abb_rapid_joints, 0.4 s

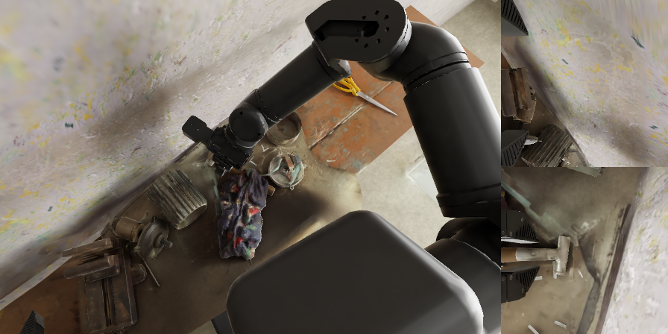R joints -100 -17 134 -98 -145 17 -36, 411 -31 28, 16 8 -98, 48 -88 0, 30. L joints 37 26 80 -146 27 66 -74, 267 443 305, 73 -34 -59, -40 -91 2, 108. Camera 145 28 839, 26 -14 -95, -48 -88 0
T_ROB_R: MoveAbsJ [-100.2,-17.0,133.7,-98.3,-144.7,17.3,-35.7], vmax, fine, tool0;
T_ROB_R: g_MoveTo 30.4;
T_ROB_L: MoveAbsJ [37.3,26.0,79.9,-146.0,26.7,65.5,-73.6], vmax, fine, tool0;
T_ROB_L: g_MoveTo 107.8;

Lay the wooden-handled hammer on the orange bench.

T_ROB_R: MoveAbsJ [-98.1,-16.0,133.7,-95.8,-144.1,17.3,-35.4], vmax, fine, tool0;
T_ROB_R: g_MoveTo 0.0;
